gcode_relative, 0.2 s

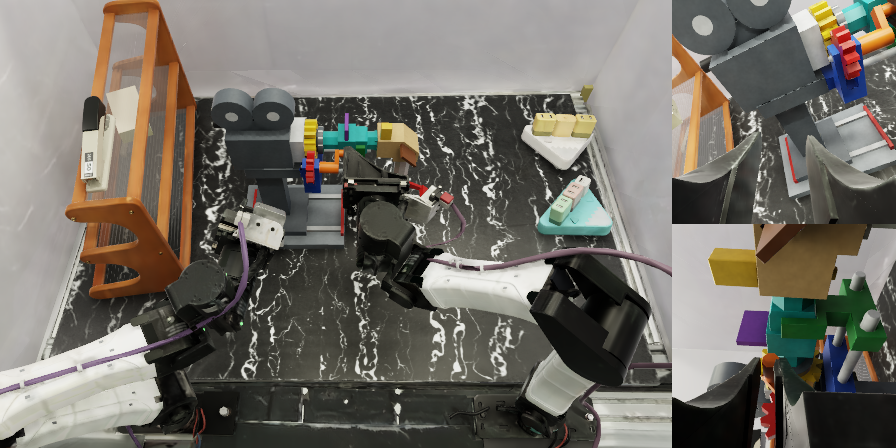R 354 1 268, 100 -1 3, 4 4 -100, 11. L 249 151 272, 98 -19 6, -16 -92 -37, 32. Camera -172 -4 921, 52 4 -85, 2 -100 -4

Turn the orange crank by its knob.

T1 G91 G1 X-0.4 Y1.0 Z-7.4 A0.0 B0.0 C0.0 S0.1
